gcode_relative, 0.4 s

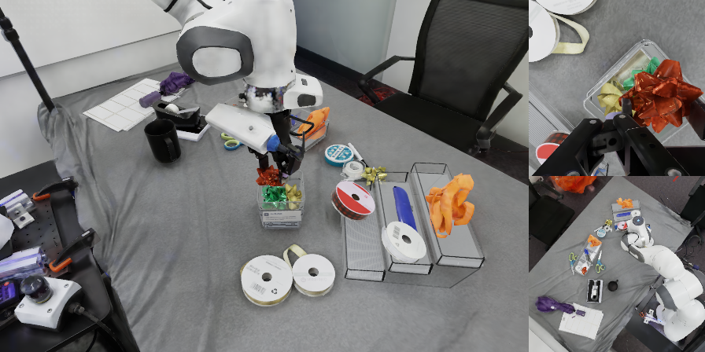R 566 -288 142, 0 0 -100, -18 98 0, 52. Camera 274 -721 606, 39 63 -67, 82 -57 -5

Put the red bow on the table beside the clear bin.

G91 G1 X-69.4 Y63.6 Z-12.4 A-0.1 B0.0 C-0.2 S11.7
